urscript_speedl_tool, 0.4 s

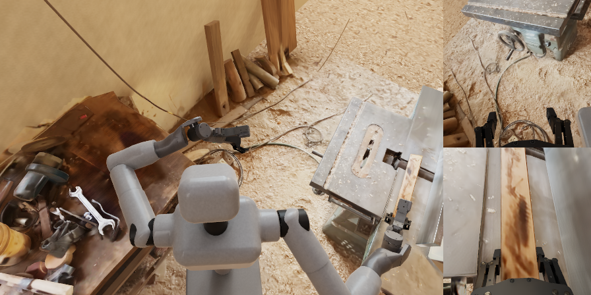R 756 1144 295, 62 58 53, 78 -39 -49, 48. L 85 956 584, 74 63 23, 4 30 -95, 72. Camera 1183, -2 87 50, 100 2 0

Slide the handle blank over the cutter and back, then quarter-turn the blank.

speedl(in_tool([0.001, 0.001, 0.000, -0.45, 0.00, -0.54]), a=5) # right
rq_move(235) # right
speedl(in_tool([0.000, 0.000, 0.000, 0.00, 0.00, 0.00]), a=5) # left
rq_move(0) # left
